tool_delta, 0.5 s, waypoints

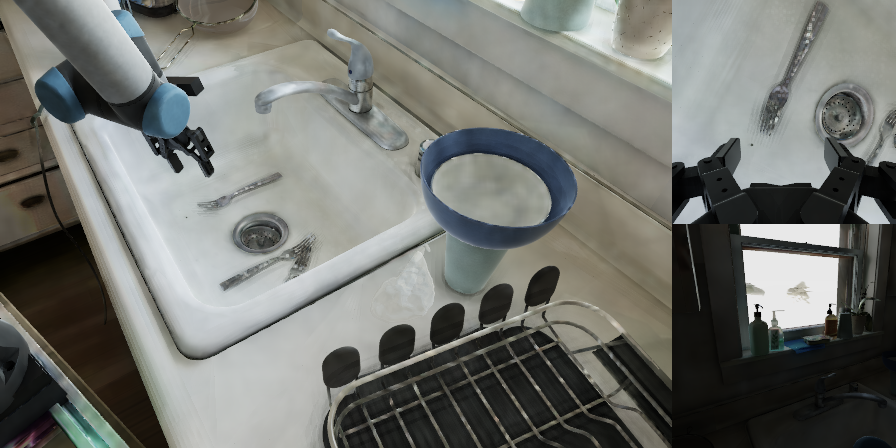R -280 631 736, 25 97 -5, 87 -24 -43, 74. Camera 557, 0 73 68, 100 0 0

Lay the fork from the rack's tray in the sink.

R507537355500500500511
